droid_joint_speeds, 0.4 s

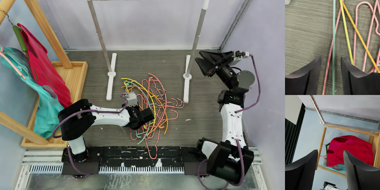R joints -20 59 43 37 -53 102, 313 -249 406, 80 55 21, 22 5 -97, 48. L joints -67 102 55 -32 -53 -74, 230 59 47, 77 20 -60, 23 -97 -3, 36. Camera -169 -21 941, 49 1 -87, 0 -100 -1

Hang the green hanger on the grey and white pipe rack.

[0.00, 0.00, 0.00, -0.01, 0.00, 0.00, 0.45, 0.00, 0.01, -0.01, 0.02, 0.00, 0.00, 0.59]
